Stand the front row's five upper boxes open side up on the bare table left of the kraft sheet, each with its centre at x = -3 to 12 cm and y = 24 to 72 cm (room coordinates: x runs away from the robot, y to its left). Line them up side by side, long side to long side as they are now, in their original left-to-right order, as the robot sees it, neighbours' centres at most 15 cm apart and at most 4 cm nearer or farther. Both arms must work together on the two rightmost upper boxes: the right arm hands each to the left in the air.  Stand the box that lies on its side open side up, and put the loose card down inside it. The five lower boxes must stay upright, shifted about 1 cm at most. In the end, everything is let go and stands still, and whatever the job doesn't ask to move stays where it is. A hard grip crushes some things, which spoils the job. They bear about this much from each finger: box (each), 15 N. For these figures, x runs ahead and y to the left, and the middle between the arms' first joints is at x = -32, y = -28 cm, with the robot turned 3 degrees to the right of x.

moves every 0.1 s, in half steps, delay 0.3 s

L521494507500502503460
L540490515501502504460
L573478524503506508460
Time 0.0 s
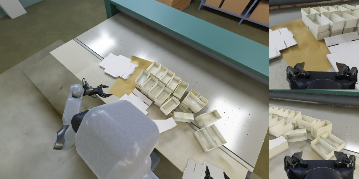C559 R613710248527556578595500468090e513680143 L450749396574557535543499410089e385728286

L593474531504508512466e477490584
L612464536505510513477e415422622
L618468534502510516489
L612482526500512520500
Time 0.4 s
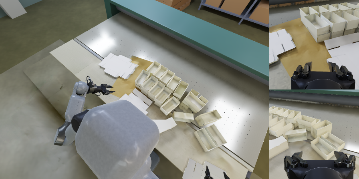C559 R613710248527556578595500468090e513680143 L459747400572560534542501409042e382725295

L616488528499510521500e462292715
L616486531503512526500e530312710
L608486535503514530500
L598484535508520539500
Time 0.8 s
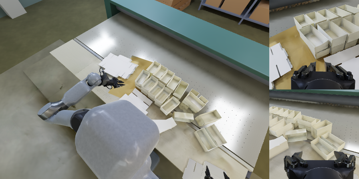C559 R613710248527556578595500468090e513680143 L483739408569565532537507407025e367695328

L585488537511524550500
L565500525513526556500e714288579
L550504515512526554500e699352537
L522512506509526554500
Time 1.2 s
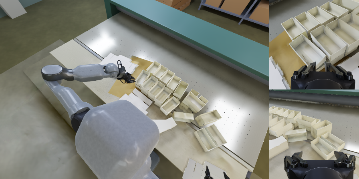C559 R613710248527556578595500468090e513680143 L506735414555579526522516404025e385649365

L514512502511526553500
L512510499511526550500e668432475
L513510495509526551500e677440460
L506510501511524553500
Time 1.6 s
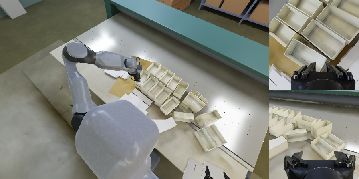C559 R613710248527556578595500468090e513680143 L514736415525594524494526404025e425618374

L508512501511524553500
L510510500510524548500e656498436
L510508500509522544500
L504506505507516532500
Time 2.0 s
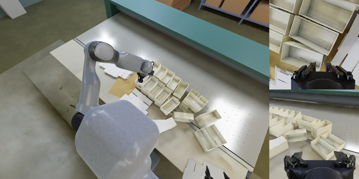C559 R613710248527556578595500468090e513680143 L515739413494596528466524409025e459609367

L505504503506512521500
L501502504503506510500
hold
L498500504
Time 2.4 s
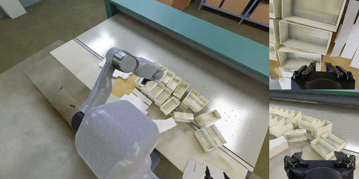C559 R613710248527556578595500468090e513680143 L517740412473589535447517417025e483610357

hold
hold
L489518506499500498500
L479538509499500496500
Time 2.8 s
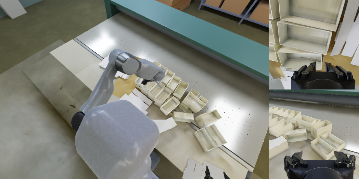C559 R613710248527556578595500468090e513680143 L517740412471588537445516418025e485612356

L471556512
L473562514497500500500
L480552513
L487538515
L496520511500500497479
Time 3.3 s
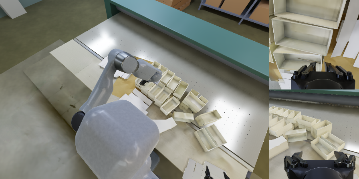C559 R613710248527556578595500468090e513680143 L513748415473589536445517418025e484615360

L497508505502500499479
L500500503500500500488e506498495
L500500497
L500486500
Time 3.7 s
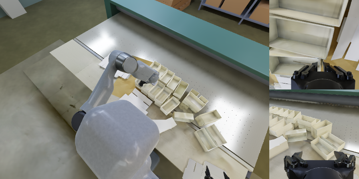C559 R613710248527556578595500468090e513680143 L511755417473589536446517418010e483619363

L500474500
L491452502
L478438502
L470438503
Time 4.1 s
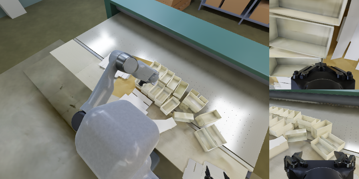C559 R613710248527556578595500468090e513680143 L511754417473589536446516418002e483618362

L466446502
L476472498
L492492499
L498502497
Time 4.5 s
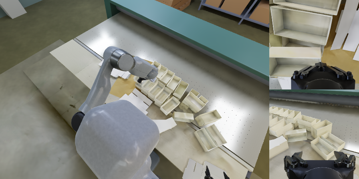C559 R613710248527556578595500468090e513680143 L507742417473589536445517418002e479610359

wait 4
L476502508
L454502516
L415504528498502501500
L393506535
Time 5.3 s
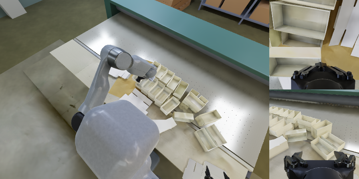C559 R613710248527556578595500468090e513680143 L504740417473589536445516418002e476607359

L374506540
L371508540497500502500
L368508540
L368506542498502501500
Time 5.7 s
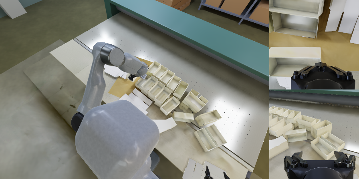C559 R613710248527556578595500468090e513680143 L487741424473590536444516419002e466605362

L368506542
L370508541498500501500
L370508541497500502500e417512517
L371506545e411516516
